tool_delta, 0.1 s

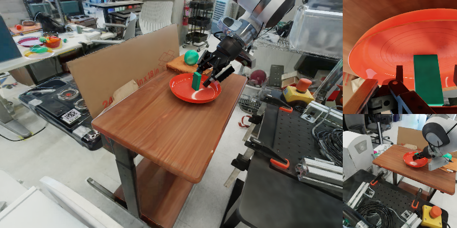R 121 283 530, -61 74 -29, 44 1 -90, 59. Camera 347, 4 64 76, 100 -6 0

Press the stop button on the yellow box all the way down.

R490501481500500500499
